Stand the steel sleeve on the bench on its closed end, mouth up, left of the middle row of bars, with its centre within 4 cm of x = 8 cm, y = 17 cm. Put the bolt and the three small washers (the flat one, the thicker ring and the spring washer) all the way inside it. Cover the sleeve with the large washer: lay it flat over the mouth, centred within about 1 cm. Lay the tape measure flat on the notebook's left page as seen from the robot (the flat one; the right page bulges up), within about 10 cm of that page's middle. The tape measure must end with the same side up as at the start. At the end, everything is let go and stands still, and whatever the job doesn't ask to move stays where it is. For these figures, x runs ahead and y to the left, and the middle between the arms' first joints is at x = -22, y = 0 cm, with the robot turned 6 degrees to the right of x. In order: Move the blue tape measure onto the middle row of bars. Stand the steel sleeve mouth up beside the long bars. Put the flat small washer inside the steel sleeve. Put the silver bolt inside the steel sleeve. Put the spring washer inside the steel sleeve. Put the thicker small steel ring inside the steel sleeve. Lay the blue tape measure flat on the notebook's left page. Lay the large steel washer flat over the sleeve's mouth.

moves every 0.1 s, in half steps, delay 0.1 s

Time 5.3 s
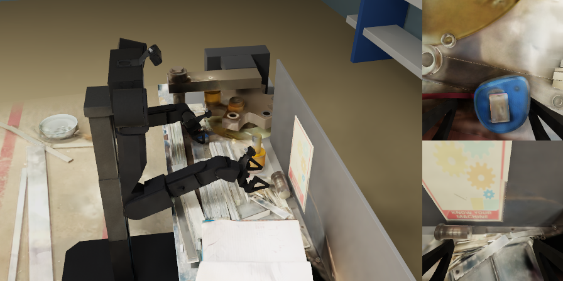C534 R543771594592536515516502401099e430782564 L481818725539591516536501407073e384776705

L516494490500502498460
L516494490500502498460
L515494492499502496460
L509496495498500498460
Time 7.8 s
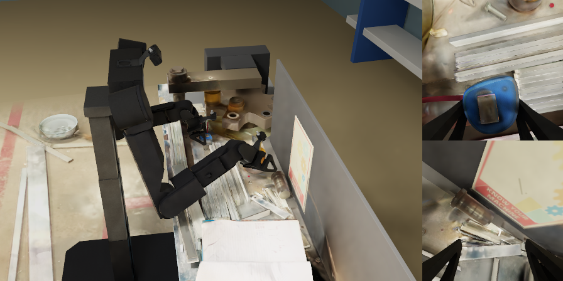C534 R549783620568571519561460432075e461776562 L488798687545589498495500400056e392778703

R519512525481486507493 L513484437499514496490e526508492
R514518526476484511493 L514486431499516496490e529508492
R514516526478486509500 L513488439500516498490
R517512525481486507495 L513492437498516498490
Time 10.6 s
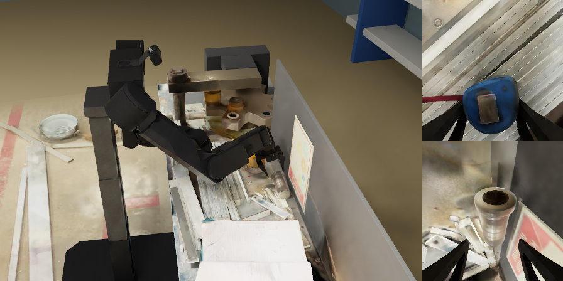C534 R559801636537591480593466514062e499752583 L497809641536590478449499414056e414783693

L501502506
L501502506
L501502506
hold
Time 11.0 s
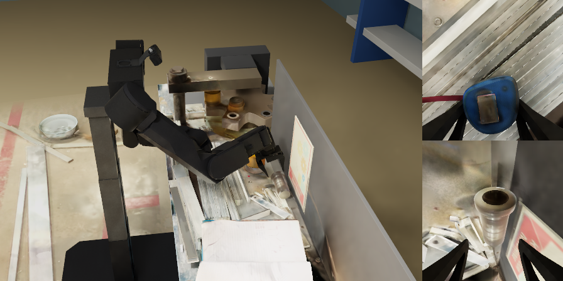C534 R559801636537591479593465514062e499752583 L497810641536591478449500414056e415783694

hold
hold
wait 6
L498500498500500500525
L500500500500500500525
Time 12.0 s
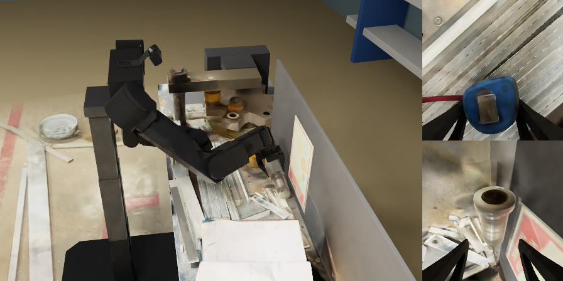C534 R559801636537591479593465514062e499752583 L497810642536591478449500414057e415783695

L500500500500500500523
L498500500500500500506
L498500500
L498500500
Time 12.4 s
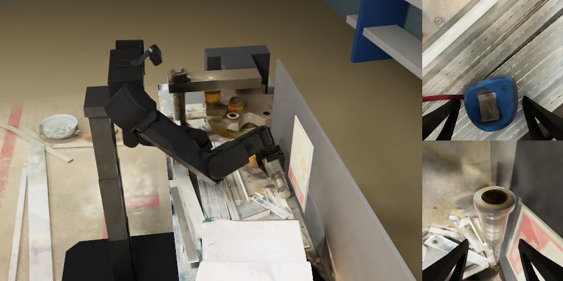C534 R559801636537591479593465514062e499752583 L497810642537590478449500414079e415783695

R507512497500498498500 L494478501
R511524492501498496500 L489456504
R510532485499500496500 L491432509497494495500
R511534477499500496500 L489424517495490491500
R509532477 L485434534495486491500
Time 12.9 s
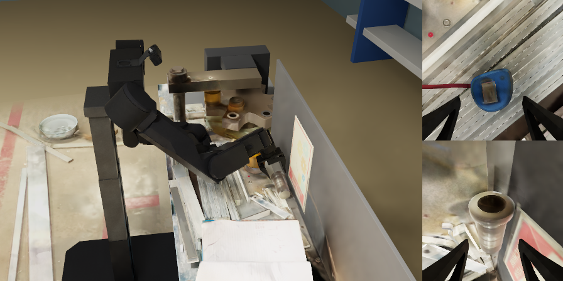C534 R562805636541589481591461515062e499752583 L495800643538590479451500413079e414783695

R509528479 L480448554495480493500
R506518487 L477474549498484498500
R508512489 L478488555500484500490e467492532
R507512493 L482492566498482500490e466490537
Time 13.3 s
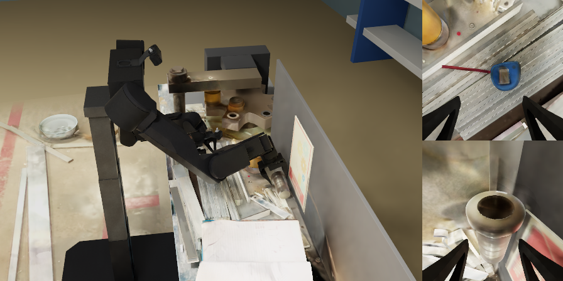C534 R563809634541589481591462516062e500751582 L494792652543588482461500408076e409782698

R505514493 L478496578500482500494
R505514495 L476502577500480502485
R505512495 L479506574500482502485
R505510497 L482508578502482502491
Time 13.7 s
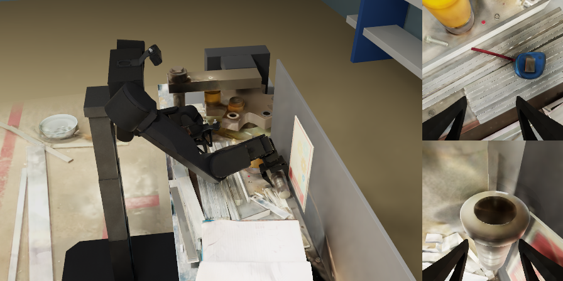C534 R564812632541589480591462515062e501750582 L491792667545588487473499404053e404780705

R503510496 L483512576501480504484
R502510498 L485514575501480504484
R502508500 L485516573499482504492e471478544
R502504500 L485524577501480506495e475478545
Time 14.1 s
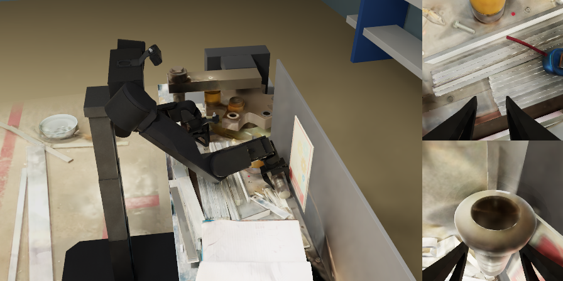C534 R565813631541589480591462515062e501750583 L490793681546589491486498401036e399777711

R499502504 L486532581505480509495
R499502506 L485538571501478510500
R499502506 L486548565502478512500
R499500506 L487552561502478512500e487488518
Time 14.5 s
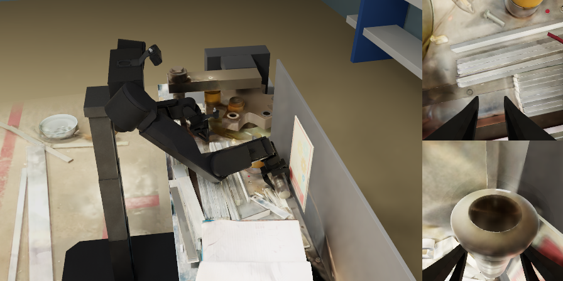C534 R566814631540589479591462515062e501749583 L490798694543590499499499400032e396775717

R499500508 L486550551501482510500e491490517
R499500506 L487538536502490510500
R499500504500500498460 L486536524501486508500
R500500500500500498460 L489536517499486506500
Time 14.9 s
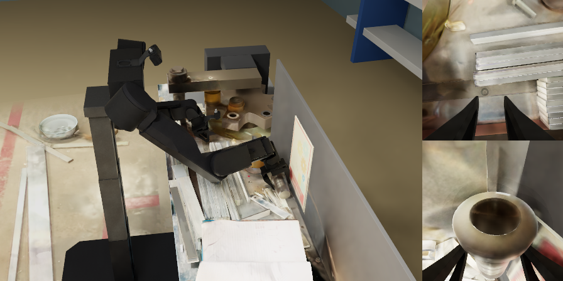C534 R565814632541589480591462515048e501749583 L490804702539592504509500400032e396773719

R500500500500500500460 L488536512499488508500e497502495
R498502500500500500460 L487532506497490508500e498500498
R498500502502500500460 L491524505499492506500
L492522499499496504500
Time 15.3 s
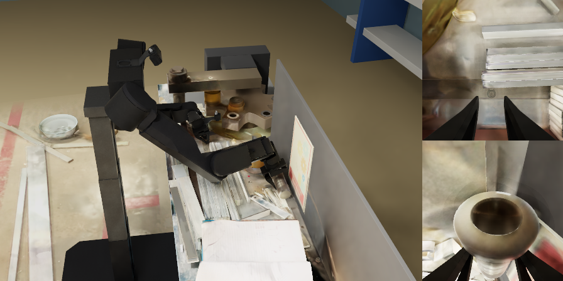C534 R566814632541589480591461515048e501749583 L489808705537593506517500401032e396774718

L493524495
R498504498 L493526493499498504500
R498502498 L491524493e500498502
R498502498 L491518491e499498504
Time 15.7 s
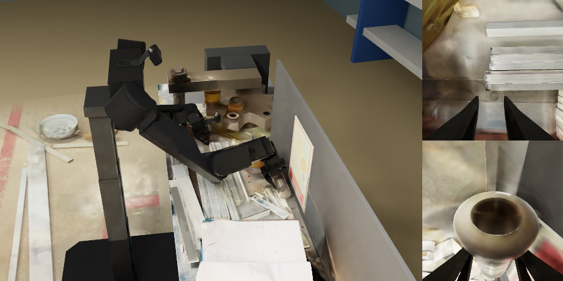C534 R566814632541589480591461515048e501749583 L489811705536593507519500402032e396774718

L491512493
L492508501
L494506501
L492506501
L494506499
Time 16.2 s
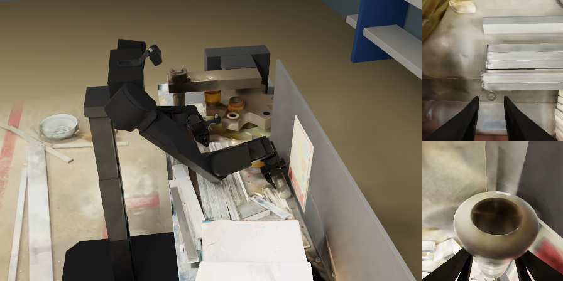C534 R566814632541589480591461515048e501749583 L489812704536593507518500402032e396774719

L496504497
L496504497
L496502499
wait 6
R502496502 L500510498
R506492503 L500520498
